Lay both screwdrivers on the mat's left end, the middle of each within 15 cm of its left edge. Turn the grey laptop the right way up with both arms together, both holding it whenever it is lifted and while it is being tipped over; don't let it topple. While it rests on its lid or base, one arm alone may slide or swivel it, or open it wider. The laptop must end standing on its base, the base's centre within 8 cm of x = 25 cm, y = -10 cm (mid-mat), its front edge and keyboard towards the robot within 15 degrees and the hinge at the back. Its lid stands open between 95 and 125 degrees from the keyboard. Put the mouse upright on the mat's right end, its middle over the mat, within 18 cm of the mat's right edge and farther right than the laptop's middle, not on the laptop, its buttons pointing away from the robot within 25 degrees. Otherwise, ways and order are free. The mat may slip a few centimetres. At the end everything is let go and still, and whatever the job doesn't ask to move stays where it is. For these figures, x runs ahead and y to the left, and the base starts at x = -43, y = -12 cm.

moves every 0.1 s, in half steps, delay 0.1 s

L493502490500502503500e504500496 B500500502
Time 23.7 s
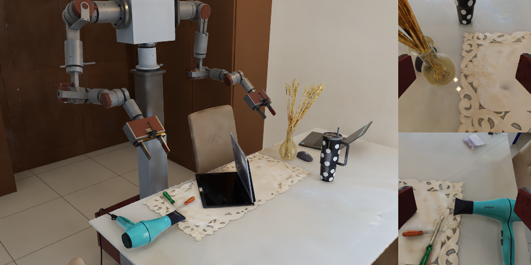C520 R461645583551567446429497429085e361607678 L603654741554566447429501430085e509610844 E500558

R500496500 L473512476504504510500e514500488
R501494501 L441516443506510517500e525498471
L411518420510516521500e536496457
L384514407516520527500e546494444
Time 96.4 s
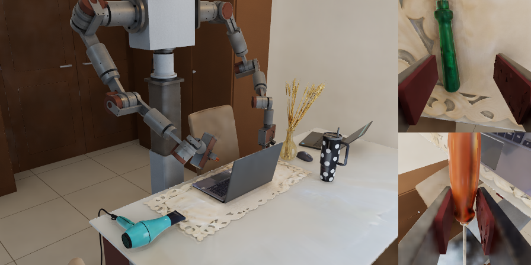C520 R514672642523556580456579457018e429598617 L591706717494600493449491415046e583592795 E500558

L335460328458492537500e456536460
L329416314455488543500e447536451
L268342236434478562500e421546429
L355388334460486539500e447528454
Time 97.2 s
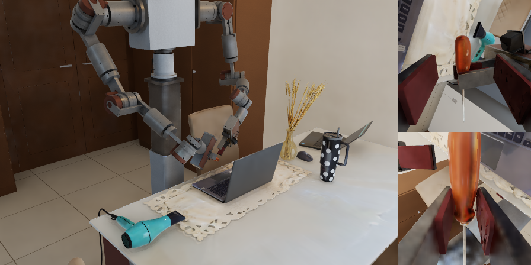C520 R514672642523556580456579457018e429598617 L524667643451555433493420440046e562605775 E500558

L500500500
L500500500
hold
R500500500500500500506 L496508493
L493516485
L490518482
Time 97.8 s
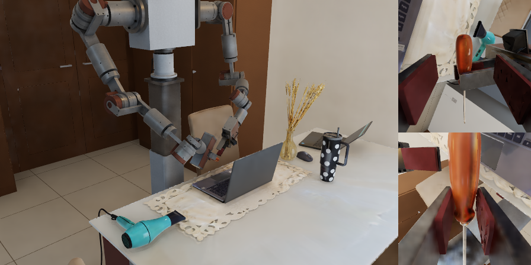C520 R514672642523556580456579457018e429598617 L524668643451556433493421440046e561606774 E500558

L490518482
L490518482
L490518482
L490518482
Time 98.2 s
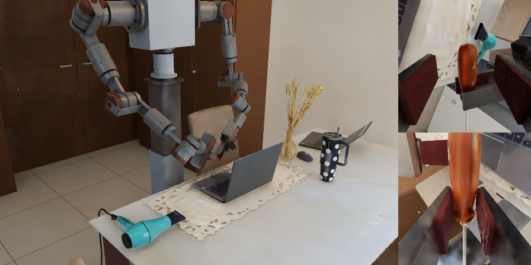C520 R514672642523556580456579457018e429598617 L522673639451556433493421440046e559606769 E500558

L493514485
L497506492500500500495
L500502497500500500495
L500500500500500500491
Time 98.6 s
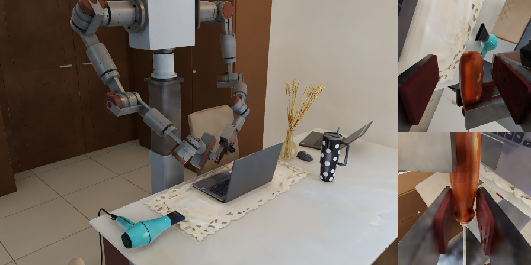C520 R514672642523556580456579457018e429598617 L521675637451556433493421440044e558606766 E500558

L500500500500500500491
L500498500500500500491
L500498500500500500491
L500500500500500500491
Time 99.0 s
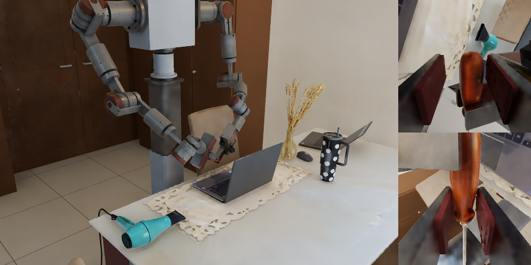C520 R514672642523556580456579457018e429598617 L521675636451555433493421440031e558606766 E500558

L500500500500500500491
L500500500500500500491
L500500500500500500491
L500500500500500500491
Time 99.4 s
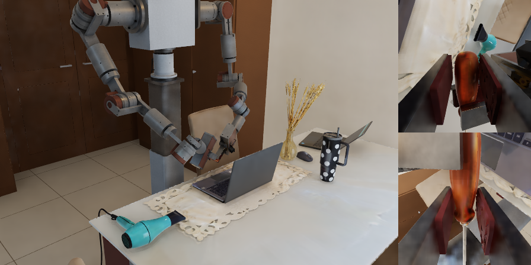C520 R514672642523556580456579457018e429598617 L521674636451555432493420440020e558606766 E500558

L500500500500500500491
L500500500500500500495
L500500500500500500495
R500500500500500500521 L500500500500500500495
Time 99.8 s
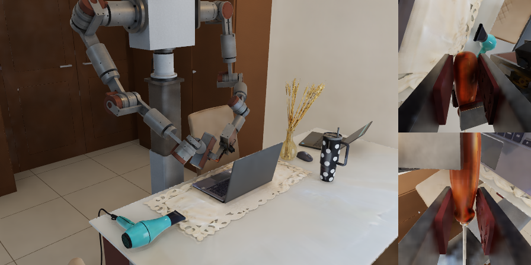C520 R513672642523556580456579457018e429598617 L521674636451555432493420440019e558606766 E500558

R500500500500500500521 L500500500500500500506
R500500500500500500507
hold
hold
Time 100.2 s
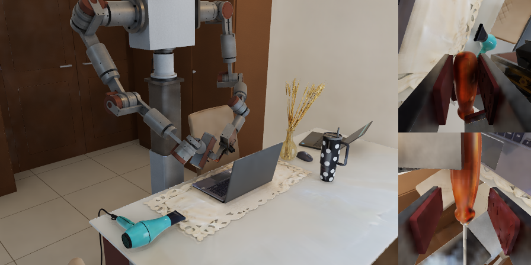C520 R514672642523556580456579458038e429598617 L521674636451555432493420440019e558606766 E500558

hold
R498490493500500500540 L503494503
R497480486500500500540 L506486508
R497478486500500500527 L507484510
R496480485500500500507 L506486508
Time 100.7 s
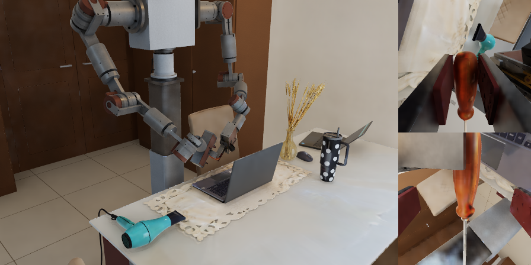C520 R514669641523556580457579457080e429598617 L521672636451555432493420440019e559606767 E500558

R494478483 L506486508
R494478483 L507486510
R496480485 L506486511
R496480485 L507486510
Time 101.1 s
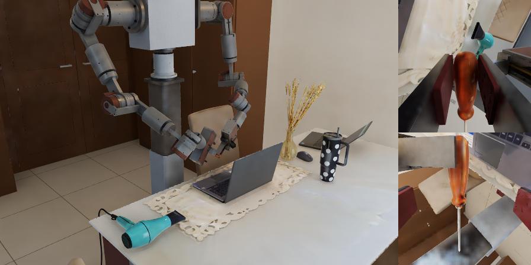C520 R513664637523556580457579457084e427598615 L522669639451555432493420440019e560606770 E500558

R496486490 L504490507
R499494496 L503496503
hold
hold
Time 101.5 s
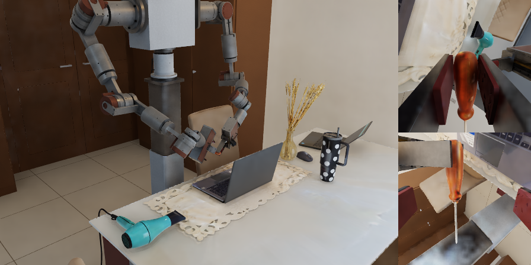C520 R512662636523556580457579457084e426599615 L523668640451555433493420440019e561606771 E500558

hold
B501499494
B502499489
B502498484
B503498482
B504497479
B504497478
B504497478
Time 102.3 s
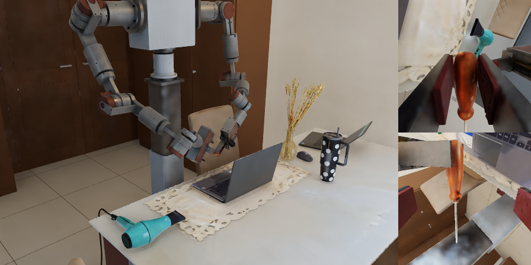C520 R510662633525556579456579458084e423599615 L521668637449555434491420440019e563606768 E500558

B504497477
B504497477
B504497478
B504497478
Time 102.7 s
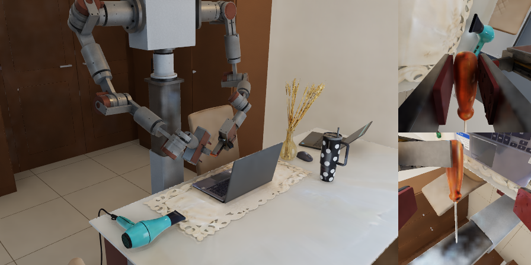C520 R507662630529556578454579460084e420599615 L518668634446555436488420441019e565606762 E500558

B504497478
B504497478
B504497477
B504497477
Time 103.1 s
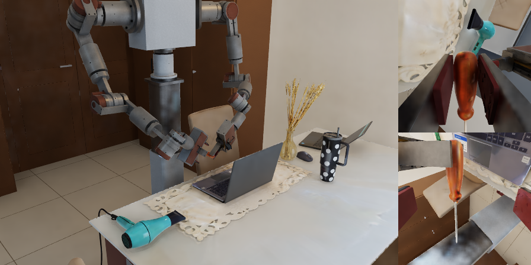C520 R504662627532556577452579462084e416599616 L515668631443555439486420441019e567606757 E500558

B504497477
B504497478
B505497478
B505497478
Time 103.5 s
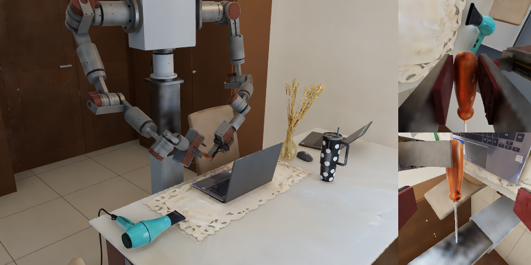C520 R501662624535556575451579464084e413599617 L512668627441555441484420442019e569606751 E500558

B505497478
B504497477
B504498477
B504498477
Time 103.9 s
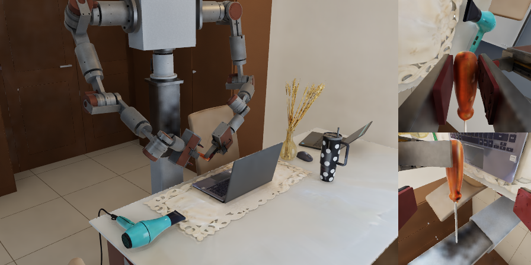C520 R498662622538556574449579466084e409599617 L509668624439555443481420443019e571606746 E500558

B504498478
B504497478
B504497478
B504497478
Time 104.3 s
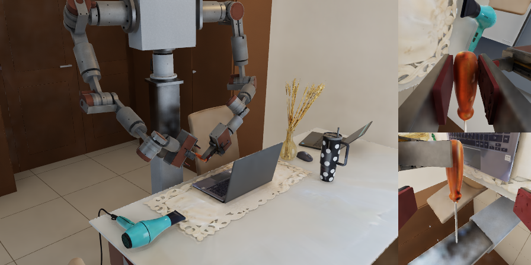C520 R494662619541556572448579468084e406599619 L505668621436555446479420443019e573606740 E500558

B504497477
B504497477
B505497477
B505497477
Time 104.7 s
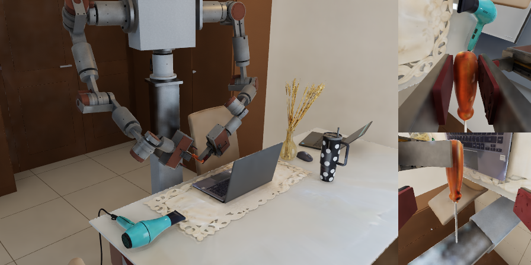C520 R491662617544556571447579470084e402599620 L502668618434555449477420444019e574606734 E500558

B505498478
B504498478
B504498478
B504497478
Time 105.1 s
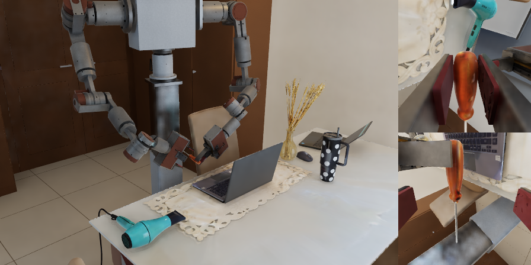C520 R487662614546556569446579472084e399599621 L498668615432555451475420445019e575606729 E500558

B504497478
B504497477
B504498477
B504498477
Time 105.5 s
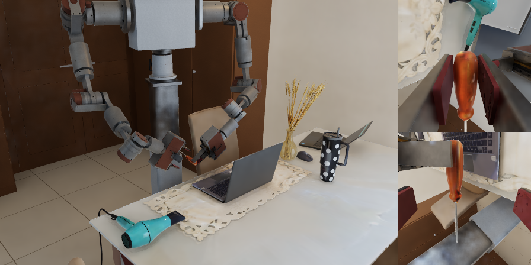C520 R483662612549556567445579475084e395599622 L495668613430555454472420446019e576606723 E500558

B505498477
B505497478
B505497478
B504497478
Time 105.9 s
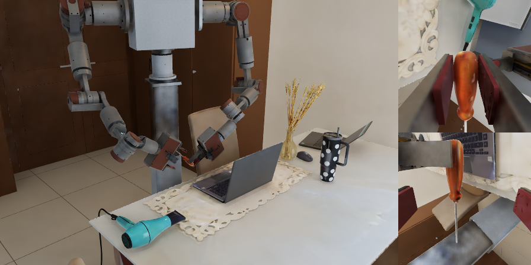C520 R480662610552556565444579477084e392599624 L491668610429555457470420448019e577606717 E500558

B504498478
B504498478
B504498477
B504498477
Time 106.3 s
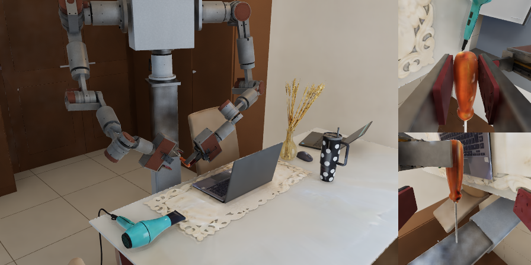C520 R476662608554556563443579479084e389599626 L487668608427555460468420449019e577606711 E500558

B504497477
B505497478
B505497478
B505498478
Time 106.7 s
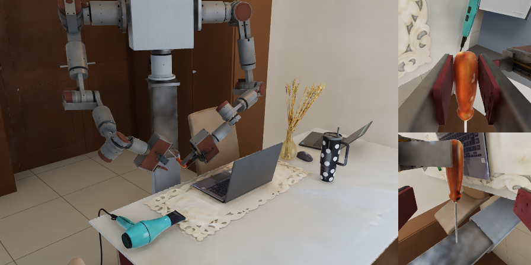C520 R472662607557556560442579482084e385599628 L483668606425555463466420450019e577606705 E500558

B504498478
B504498477
B504498477
B504498477
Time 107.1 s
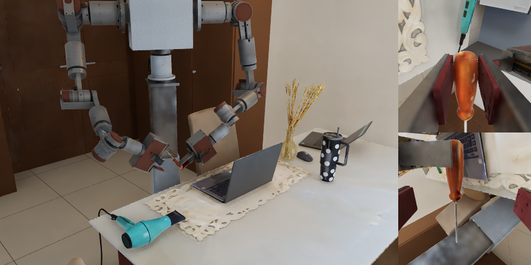C520 R468662605559556558441579484084e382599629 L479668604424555466464420452019e577606699 E500558

B504498478
B504498478
B505498478
B505498478
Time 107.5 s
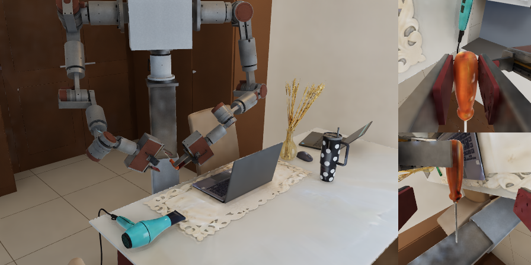C520 R464662604562556556441579486084e379599632 L475668602422555469462420453019e577606694 E500558

B505497477
B504497477
B504498477
B504498478
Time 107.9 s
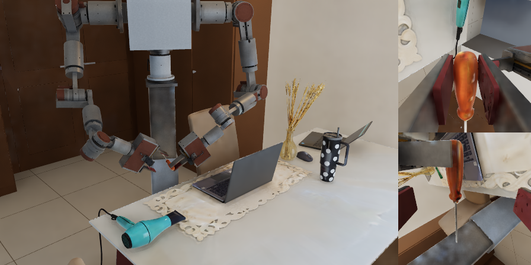C520 R460662603564556553440579489084e377599634 L471668600421555472460420455019e576606688 E500558

B504498478
B504498478
B504498478
B504498477
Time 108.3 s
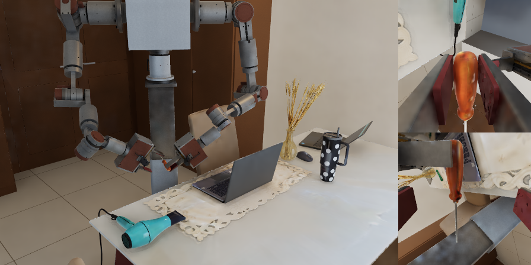C520 R455662602566556550440579491084e374599636 L466668599420555475458420456019e575606682 E500558

B504499483
B503499489
B502500493
hold
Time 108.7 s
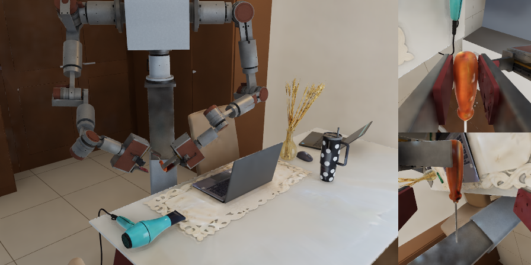C520 R452662601567556548439579493084e372599638 L463668598420555478457420458019e574606678 E500558

hold
hold
hold
hold
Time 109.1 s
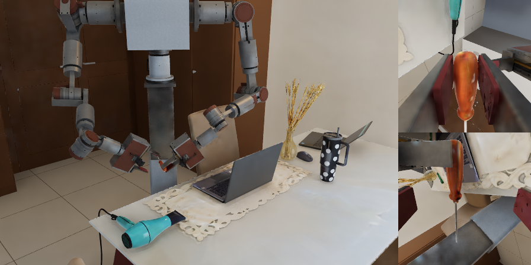C520 R452662601568556548439579493084e371599638 L463668598419555478457420458019e574606678 E500558

L504502502e497504510
L519510508498496498500e497508534
L543522514496490498500e496514564
L568536525494488495500e495514592
L597550539493486489500e493512618
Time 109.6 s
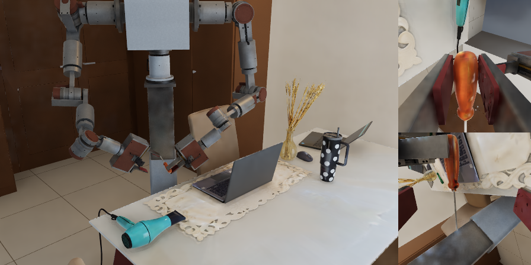C520 R452662601568556548439579493084e371599638 L470671600422556473457420458019e574607687 E500558

L625562558494484483500e489504638
L653574583498482476500e488492652
L679582609501484470500e485478659
L698580637501486464500e483462663
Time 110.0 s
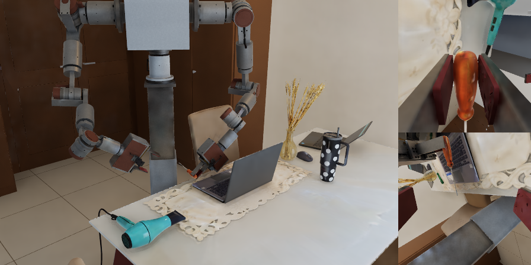C520 R452662601568556548439579494084e371599638 L500685612435565461451425456019e572607716 E500558

L708570662506488458500e481448659
L708556682510494455500e482438645
L701536688514498457500e484430631
L676514677516502461500e484432607
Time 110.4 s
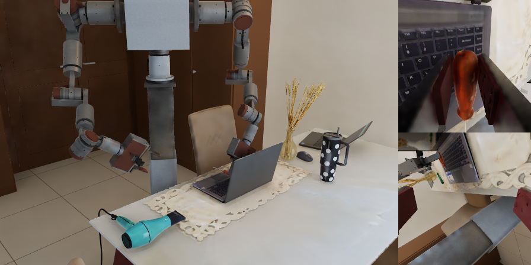C520 R452662601568556548439579494084e371599638 L545698646461583461433445450019e568596748 E500558

L650498657515502465500e486436587
L609490621513502473500e488450563
L561492572507502485500e493470535
L521498528e499488512
